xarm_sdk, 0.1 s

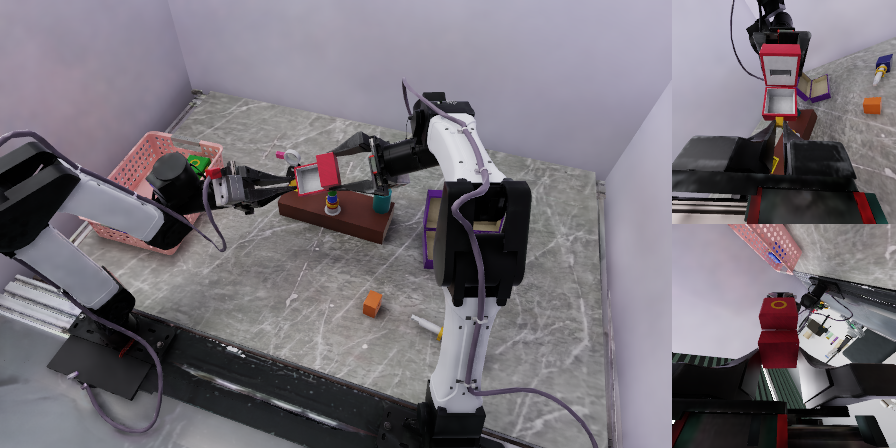R 310 -18 252, -23 89 -40, -70 -43 -57, 54. L 298 67 204, 41 -90 15, -71 -42 -57, 11. Camera -211 -204 799, 59 21 -78, 33 -95 -1
right.set_servo_cartesian([309.6, -18.4, 252.4, -125.4, 46.0, -12.8])
right.set_gripper_position(519)
left.set_servo_cartesian([298.2, 67.5, 203.7, -75.5, -54.3, -167.3])
left.set_gripper_position(109)

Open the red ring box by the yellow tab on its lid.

right.set_servo_cartesian([309.6, -18.3, 252.5, -125.4, 46.0, -12.8])
right.set_gripper_position(719)
left.set_servo_cartesian([298.2, 67.5, 203.8, -75.5, -54.3, -167.2])
left.set_gripper_position(0)
